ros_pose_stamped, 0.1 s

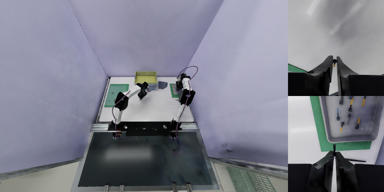R 446 -426 97, 26 -4 -96, -8 -100 2, 6. L 327 44 72, 10 -12 -99, -73 -68 1, 6. Camera -169 17 954, 52 -1 -85, -1 -100 1
right_pose: {position: {x: 0.4465, y: -0.4265, z: 0.0973}, orientation: {x: 0.990, y: -0.038, z: 0.132, w: 0.015}}
right_gripper: {position: 0.0061}
left_pose: {position: {x: 0.3271, y: 0.0442, z: 0.0724}, orientation: {x: 0.915, y: -0.396, z: 0.072, w: 0.035}}
left_gripper: {position: 0.0061}

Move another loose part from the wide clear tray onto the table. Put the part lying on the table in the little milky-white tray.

right_pose: {position: {x: 0.4609, y: -0.4484, z: 0.0757}, orientation: {x: 0.994, y: -0.013, z: 0.106, w: -0.001}}
right_gripper: {position: 0.0005}
left_pose: {position: {x: 0.3213, y: 0.0184, z: 0.0584}, orientation: {x: 0.928, y: -0.368, z: 0.060, w: 0.023}}
left_gripper: {position: 0.0020}
